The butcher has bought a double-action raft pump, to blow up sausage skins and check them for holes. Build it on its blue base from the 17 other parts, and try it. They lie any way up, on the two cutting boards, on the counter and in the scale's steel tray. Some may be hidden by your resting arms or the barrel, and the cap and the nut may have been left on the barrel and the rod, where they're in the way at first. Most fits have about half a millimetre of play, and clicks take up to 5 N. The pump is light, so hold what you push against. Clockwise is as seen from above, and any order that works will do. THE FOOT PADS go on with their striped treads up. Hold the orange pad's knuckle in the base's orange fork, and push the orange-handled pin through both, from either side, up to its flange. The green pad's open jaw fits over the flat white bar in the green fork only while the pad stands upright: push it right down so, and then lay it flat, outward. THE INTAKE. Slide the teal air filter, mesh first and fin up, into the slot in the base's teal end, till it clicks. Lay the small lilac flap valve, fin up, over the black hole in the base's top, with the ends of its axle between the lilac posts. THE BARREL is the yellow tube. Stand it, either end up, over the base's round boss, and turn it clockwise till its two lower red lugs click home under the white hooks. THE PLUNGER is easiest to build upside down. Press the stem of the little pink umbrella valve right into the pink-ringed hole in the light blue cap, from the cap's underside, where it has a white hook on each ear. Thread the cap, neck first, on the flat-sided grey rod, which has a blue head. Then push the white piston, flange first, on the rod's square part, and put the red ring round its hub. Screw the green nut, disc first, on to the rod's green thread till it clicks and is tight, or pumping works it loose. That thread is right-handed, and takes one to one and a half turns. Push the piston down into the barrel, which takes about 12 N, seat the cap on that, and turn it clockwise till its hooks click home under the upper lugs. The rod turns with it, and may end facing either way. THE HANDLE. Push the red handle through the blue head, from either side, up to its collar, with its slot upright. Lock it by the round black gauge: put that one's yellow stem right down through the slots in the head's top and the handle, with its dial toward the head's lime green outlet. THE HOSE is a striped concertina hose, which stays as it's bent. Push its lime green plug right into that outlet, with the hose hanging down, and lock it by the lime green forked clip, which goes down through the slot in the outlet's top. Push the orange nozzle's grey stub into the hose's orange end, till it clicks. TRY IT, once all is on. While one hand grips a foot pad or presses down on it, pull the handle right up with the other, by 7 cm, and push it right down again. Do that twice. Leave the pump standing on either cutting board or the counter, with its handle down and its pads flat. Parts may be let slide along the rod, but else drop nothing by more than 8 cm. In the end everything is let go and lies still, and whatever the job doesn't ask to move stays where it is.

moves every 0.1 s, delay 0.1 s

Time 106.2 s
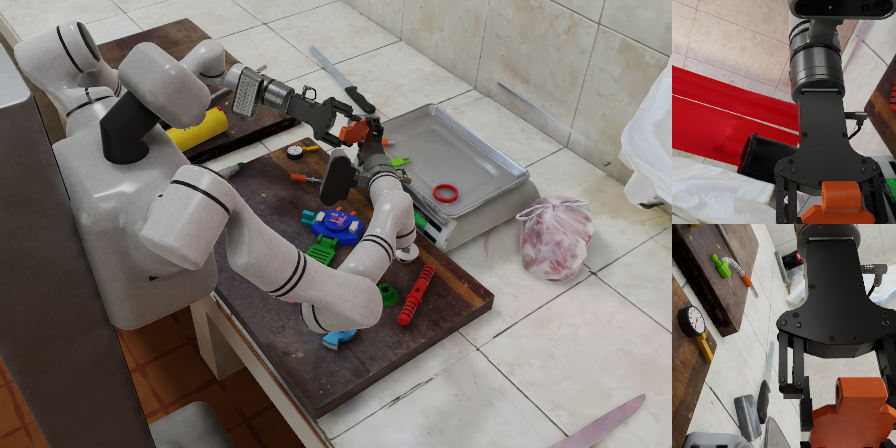C542 R518698544490518598528406520049e501680416 L512695540587517454471594480049e397681546

R500500500500500501511
R500500500500500500507
hold
hold
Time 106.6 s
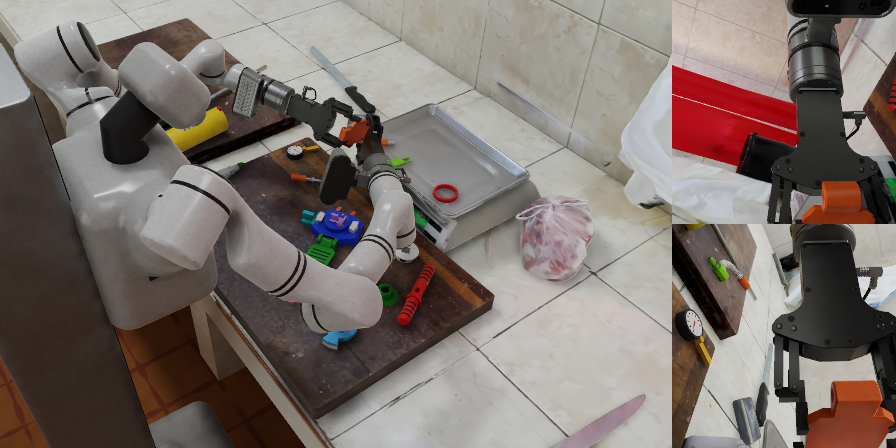C542 R517697544490517598529406519058e501680416 L512695540587517454471593480049e397681546

hold
R502499490
R503497479
R504497472
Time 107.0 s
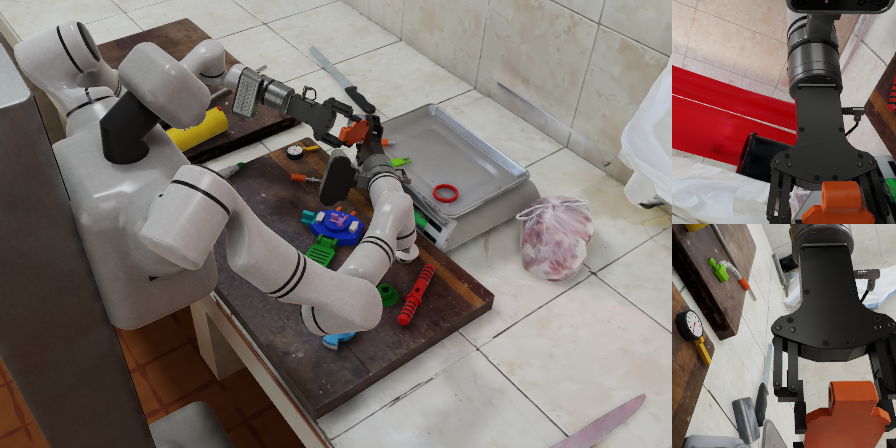C542 R517696542490517598529406519058e501680413 L512695540587517454471593480049e397681546

R504497470
R511499471 L497507497507500505490
R518501471 L493515494514500509490
R522502470 L491516495517501509490
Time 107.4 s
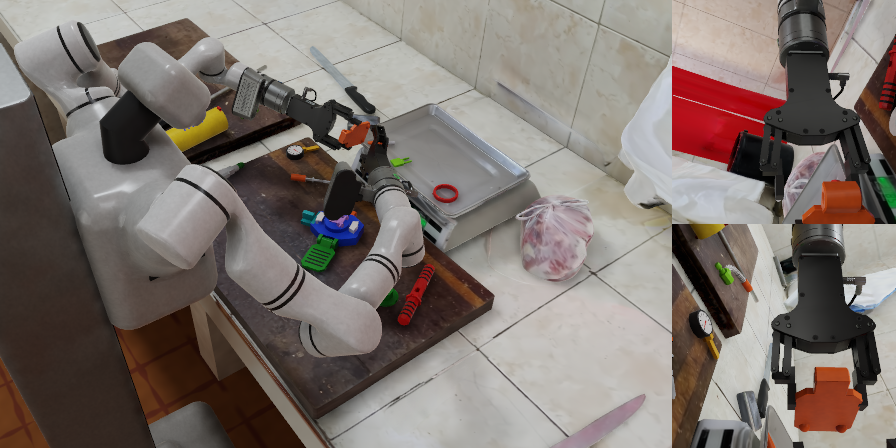C542 R520695531490517598528406519058e500680404 L511697539586524455466593485049e396681547

R522503469 L491515497516501509490
R518502476e499499493 L493511498512501506490
R518502475e499499494 L494510497512501506490
R518503473 L493514497513501508490
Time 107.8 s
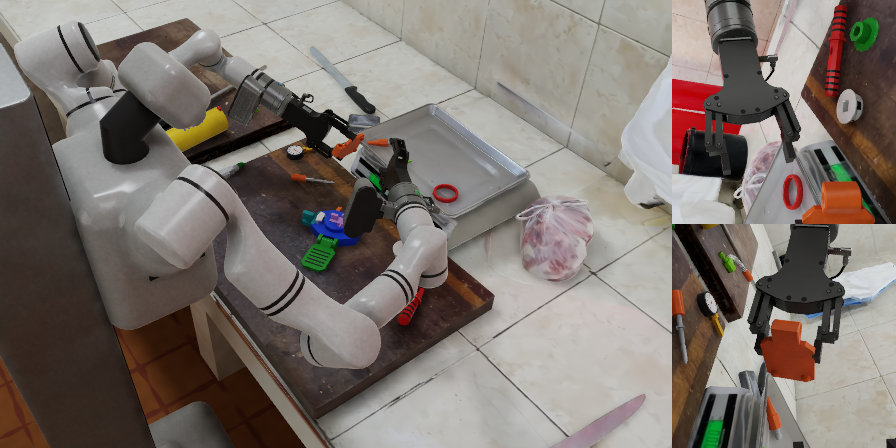C542 R528695520490517598528406519058e500679399 L508703537582541460456590503049e392678550

R518503475 L494510497512502506490
R518501475 L494511498513502508490
R519501473 L493514497515502511490
R515502481 L493513497517503513490
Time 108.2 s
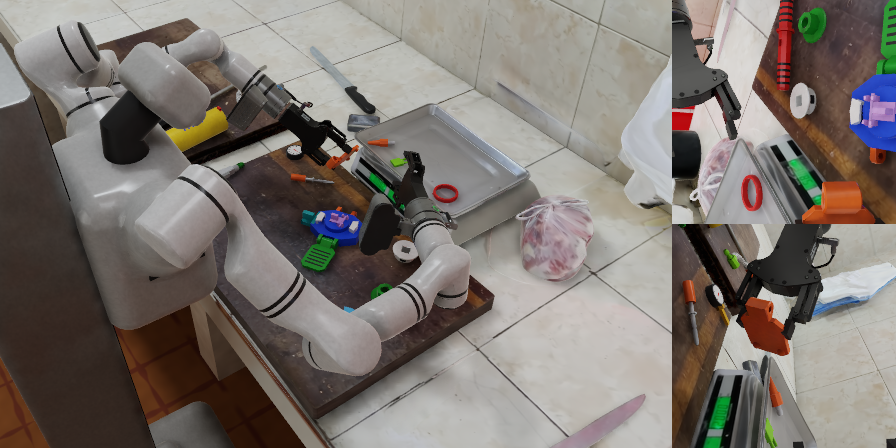C542 R534695510490517598528406519058e501677397 L505709535575558467445582518049e393674553

R505502493 L494513499516503513490
L497511502514502514490
L498510504512501516490
L503507506513500516490
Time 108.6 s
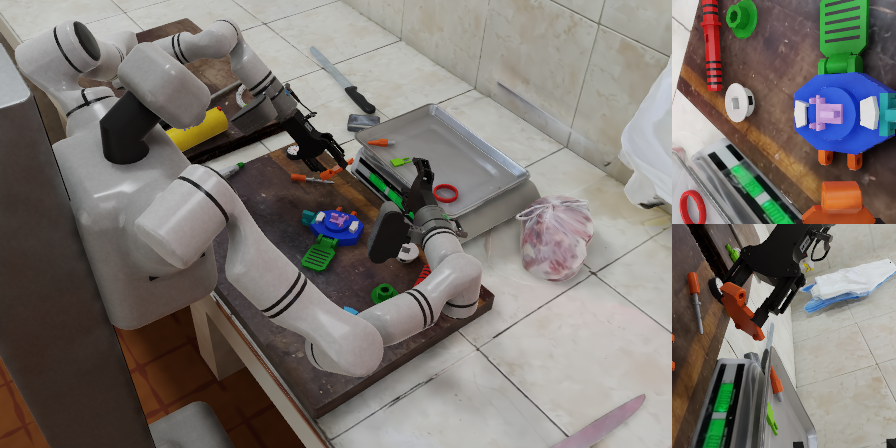C542 R537695507490517598529406519058e502676396 L502715535562575477432566532049e400668558

L506507507513499516490
L509507503513498515490
L511508500513498514490
L514509496515499513490
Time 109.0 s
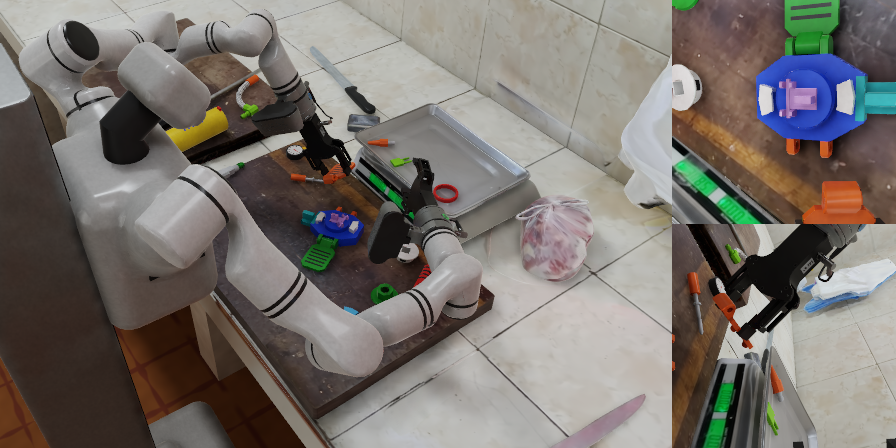C542 R537695507490517598529406519058e502676396 L503719537541591496417539539049e422657557

L516509495516498513490
L517510491515499512490
L517510491516499512490
L513514492514498510490
